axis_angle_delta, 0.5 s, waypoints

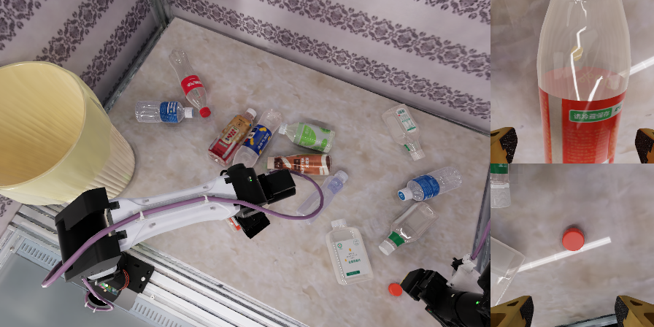R 236 -374 117, 1 0 -100, -34 -94 0, 56. L 256 54 57, 1 2 -100, -49 -87 -2, 81. Camera 161 6 773, 28 13 -95, 41 -91 0

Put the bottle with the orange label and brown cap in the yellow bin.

right position: 0.0 0.0 0.0; rotation: -0.29 -0.96 0.01 0.1; gripper: 5.8
left position: 1.1 -0.9 -2.7; rotation: -0.69 -0.70 -0.21 5.2; gripper: 8.1
